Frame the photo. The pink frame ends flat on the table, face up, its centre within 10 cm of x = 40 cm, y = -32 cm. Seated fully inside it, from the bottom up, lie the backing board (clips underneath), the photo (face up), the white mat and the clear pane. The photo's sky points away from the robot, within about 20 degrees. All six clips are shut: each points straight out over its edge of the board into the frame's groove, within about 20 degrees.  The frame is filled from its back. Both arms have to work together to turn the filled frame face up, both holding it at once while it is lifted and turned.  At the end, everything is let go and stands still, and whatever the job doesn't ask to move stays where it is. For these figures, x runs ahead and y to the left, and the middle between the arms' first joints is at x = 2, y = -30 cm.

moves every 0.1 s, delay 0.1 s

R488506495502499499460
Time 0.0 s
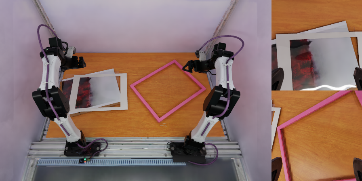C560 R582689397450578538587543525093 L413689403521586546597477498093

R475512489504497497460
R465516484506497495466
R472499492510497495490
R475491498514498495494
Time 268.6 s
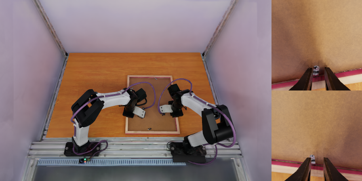C560 R560736342499600501485499599015 L492739342499600499475499403017

R504512494498498499500 L503504502
R504511494497498499500 L502503502
R505511493497498499500 L502502502
R504509494497498499500 L502502502
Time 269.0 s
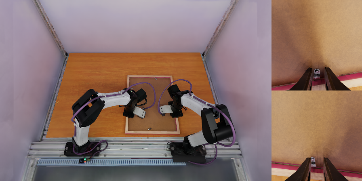C560 R560737342499600501484499599015 L492739343499600499475499403017

R503506496 L502502501
R501502499 L502501501
L502501501
hold
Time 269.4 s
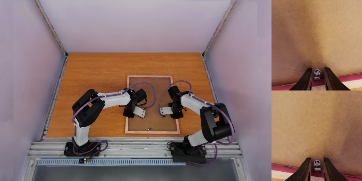C560 R561739341500600499483501598015 L492740343499600499477499403017

hold
hold
hold
hold
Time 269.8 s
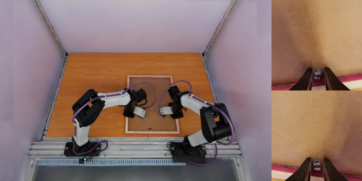C560 R561739341499600499482501598015 L492740343499600499477499403017

hold
R502500500500501500485 L498501500500500500483
R503500501500501500485 L497501501500500500483
R502500501500500500493 L497501500500500500493
R502500501500500499494 L497501499500500500494
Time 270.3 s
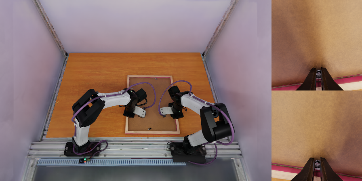C560 R561739340499600498483501599007 L493740343500600500477500403007

R502500501501506499494 L496501499500493500494
R502500501501511499494 L496501498500486501494
R502500501500518499494 L496501498499479501494
R502500500500523499494 L496500498499474501494
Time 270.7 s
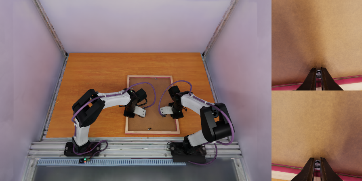C560 R561739340499600498486501599007 L493740343500600500483500401007

R502500500500519499494 L496500498499480501494
R502500500500513499494 L496500498500487500494
R502500500500508499494 L497500498500493500494
R502500500500506499494 L497500498500496500494
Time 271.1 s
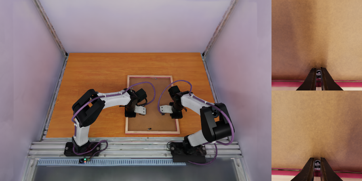C560 R561739341499600498500502600007 L493740343500600500499500400007

R502500500501505499494 L496500498499497501494
R502500500501504499494 L496500497
R502500500501503499494 L496500498
R502500500 L496500498
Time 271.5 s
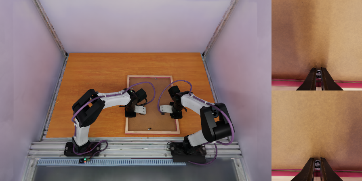C560 R561739341499600498503502600007 L493740343500600500502500400007

R502500500 L497500498
L497500498
L497500498
L497500498
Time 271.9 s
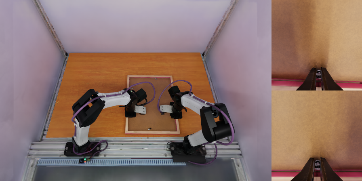C560 R561739341499600499505501600007 L493740343500600500503500400007

L497500498
L497500499
L497500498
R501500500500500499516 L497500498500500500530
R501500500500500499516 L497500498500500500530
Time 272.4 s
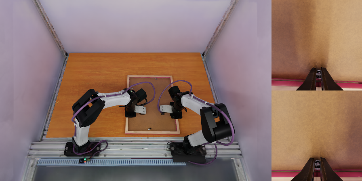C560 R561739341499600499505501600007 L493740343500600500503500400009

R501500500500499499514 L497500498499500500525
R500500502 L496501496
R500500502 L496501497
R500500502 L496500497
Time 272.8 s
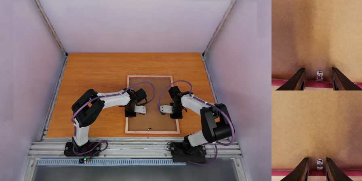C560 R561739340499600498505502600021 L493740344501600501504501400035

R500493502 L496494497
R499486502 L496487497
R499476502 L496477497
R498466503 L496467497
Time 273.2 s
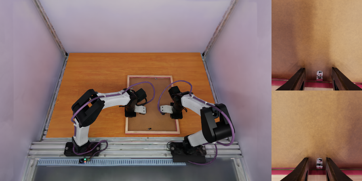C560 R562739340501600498505502600021 L493740344501600501504501400035

R492466518502506503500 L503465493
R488472530501512504500 L513463491
R485482539500518504500 L520468488502501498500
R483491543499521504500 L526472486503502497500
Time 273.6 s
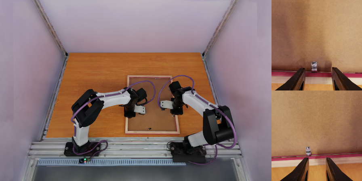C560 R561731346500600502509498600021 L492737341497600497504497400036

R484494538499521504500 L525476487503502496500
R483494539501522505500 L525479489503501496500
R482493542502523505500 L524481489502500497500
R482493541502521506500 L525482490502500497500
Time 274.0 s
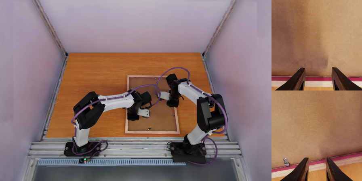C560 R557731358500600502528498596021 L497735336497600498502498400036

R481493544502522506500 L526484489502500497500
R481493544501522506500 L524489487
R481493542501521506500 L522491487
R481493542501522507500 L523491486
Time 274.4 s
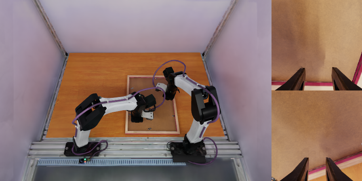C560 R554731372499600505546496589021 L503733332499600499501499400036

R481494540501523507500 L525490486
R482494538501522507500 L524489487
R481494540501522507500 L525489487501501499500
R481494540500522507500 L524489486
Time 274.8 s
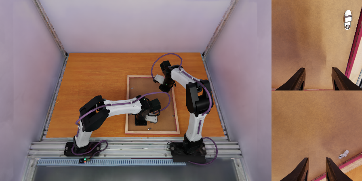C560 R550731384498600508562495578021 L508733328499600499501499400036

R481494538500521506500 L523490487
R481494539500521506500 L523490486
R482495535499521506500 L522490486
R482494533500519506500 L522489488
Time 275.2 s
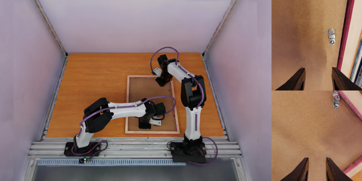C560 R546731398498599511576495564021 L514733323499600499500499400036

R485495521499515505500 L517489491
R487495515498513504500 L514489492
R487495513499511504500 L513489493
R487495515499510504500 L513489494
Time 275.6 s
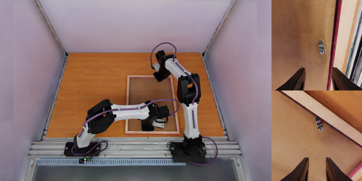C560 R544731406497599512585496552021 L517733320498600499501499400036

R487496512499508504500 L514490494
R488496510499506504500 L512490494
R488495508499505504500 L511490495
R488495507499505503500 L511489495
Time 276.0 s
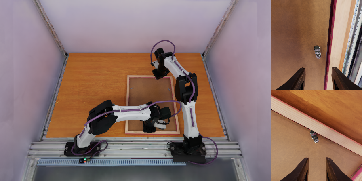C560 R543731410497599513589497545021 L519733319498600499501499400036

R488495508500505503500 L512489495
R489496507500505503500 L512489496501502498500
R490496504500503503500 L511489497
R490496503500502503500 L509489497
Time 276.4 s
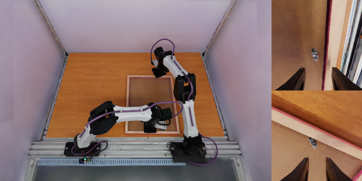C560 R542731413497599513591497541021 L520733318498600499501499400036

R490495501 L508489498
R490495501 L508489498
R490495501 L508489498
R490495502 L507491498
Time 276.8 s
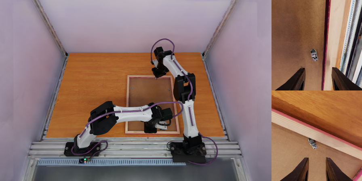C560 R542731413497599513592498540021 L521733318499600500501500400036

R492496502 L503495499
R494498500
R495501498
R496501498
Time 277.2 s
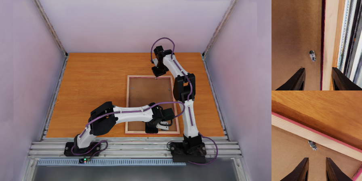C560 R541729414497599514592498539021 L522731317500600500500500400036

R497501499
hold
hold
hold
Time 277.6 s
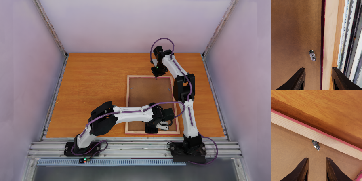C560 R540729414495599513592499539021 L522731317499600500500500400036

hold
R500506500499507500500 L503507500500500499511
R500512500498514501500 L506513498500499499511
R500512500498513501500 L506513498500499499507
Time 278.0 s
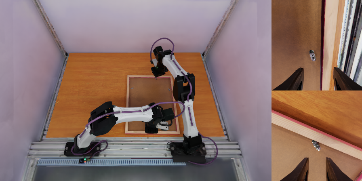C560 R540730413495599513593500537021 L522731317500600500500500400043

R499514501498512500500 L505517498
R499514502499510500500 L504517498
R499514502500510500500 L503516498
R499509503501507500500 L501515497
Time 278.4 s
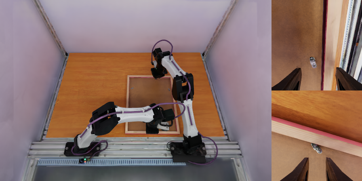C560 R540734413496599509596501526021 L524734317500600500500500400046

R500508503501505500500 L499515497
R501511501 L499515497
R501513500 L499515497
R502515499499501498500 L498516497
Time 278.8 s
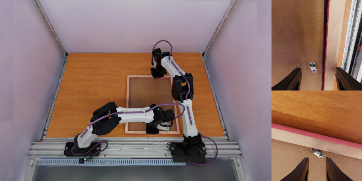C560 R540735414496599511598502522021 L524736317501600500500500400046

R502516499 L498517497
R502514498 L498514497
R501511498 L498513496
R501508498 L496512496
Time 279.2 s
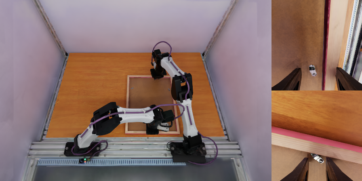C560 R539738414496599510598502521021 L524737317501600500500500400046

R501506498 L496512496
R502506498 L496513496
R502505498 L496513496
R502504499 L496512496
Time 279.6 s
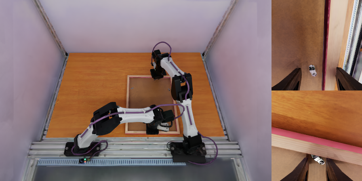C560 R539739414496599510598502521021 L524737317501600500500500400046

R502504498 L497512496
R502504498 L497512496
R502504498 L496512496
R502503499 L497512496
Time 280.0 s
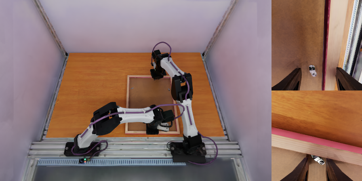C560 R539739414496599510598502521021 L524737317501600500500500400046

R502503498 L497512496
R502503498 L496512496
R502503498 L497512496
R502503498 L496512496
R502503499 L497512496
R503503499498500499479 L496505496500500502507
R503503499498500499479 L496498496500500502507
R503504499498500500488 L497496494499500501505
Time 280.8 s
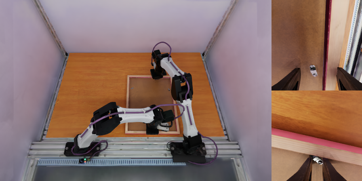C560 R539739414497599511598501521007 L524737318501600501500501400050

R505504500 L498494492
R504504500 L497494493
R504504500 L497494495
R504504500498507501500 L497497496
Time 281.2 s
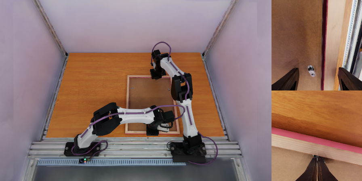C560 R539739414497599511598501521000 L524737317501600501499501400052

R504504500498514502500 L498500496
R504504500498522503500 L498503496
R504504500498528503500 L498507496
R504504499498522503500 L498510496
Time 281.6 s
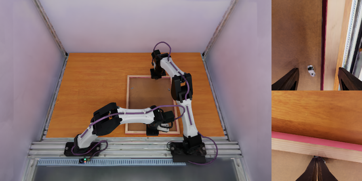C560 R539739414497599511599502510000 L524737317500600501499501400052

R504505499498515502500 L499512496
R504504499498508501500 L500509497
R504504499498505501500 L500507497
R503504498498503500500 L500504497
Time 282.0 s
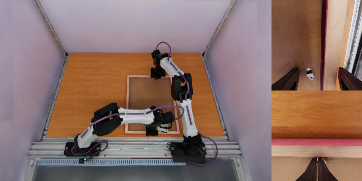C560 R539739414497599511600504496000 L524739317500600501499501400052

R504504498 L500503496
R503504499 L499503496
R503504498 L499503496
R503504499 L499503497
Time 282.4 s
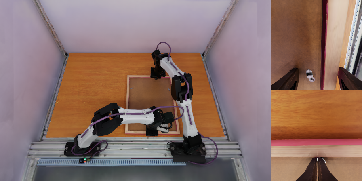C560 R539739414497599511600504494000 L524740317500600501500501400052

R503504499 L499503497
R503504499 L499502497
R503504499 L499502497
R503503499 L498502497
R503503499 L498502497
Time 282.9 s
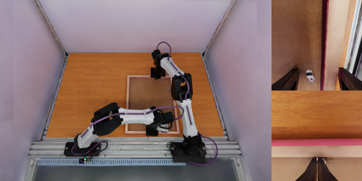C560 R539739414496599511600504494000 L524740317501600501500501400052

R502503499 L498502497
R502503500 L498502497
R502503500 L498502497
R502503500 L498502497
R502503499 L498502497
R502503499 L498502496
R503503499500500499519 L499502496499500501469
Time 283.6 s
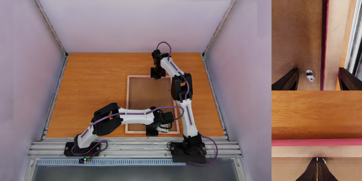C560 R539739414496599511600505494000 L524740317501600501500501400052

R503503499499500499519 L500502494499500501469
R503497498499500499516 L500502492498500501479
R506491499499500497500 L498502499
R508490502502489496500 L498502498
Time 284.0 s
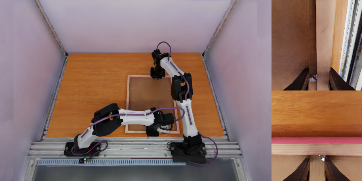C560 R538738414494599510600507494018 L525740315501600501499501400025

R511490503504478495500 L498502497
R511491504505479495500 L498502497
R511491503504485496500 L498502497
R511494503503491496500 L498502497
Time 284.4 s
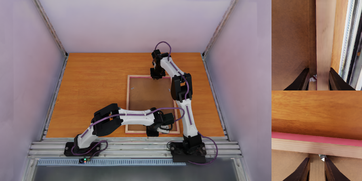C560 R538739414494599509600506507018 L525740315501600501499501400024

R511497503503495496500 L499502497
R511501504502497496500 L498502498
R511504504502497497500 L498502498
R511504504502498497500 L498502498
